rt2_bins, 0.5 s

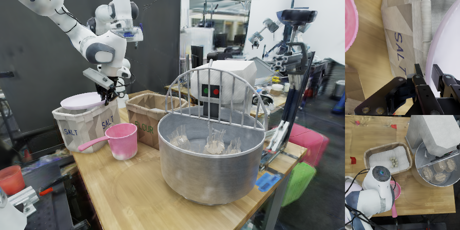R 427 367 233, -22 38 -90, -45 78 44, 21. Camera 218 -506 508, 54 74 -40, 80 -60 -4

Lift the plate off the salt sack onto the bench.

0 128 128 128 127 128 128 255
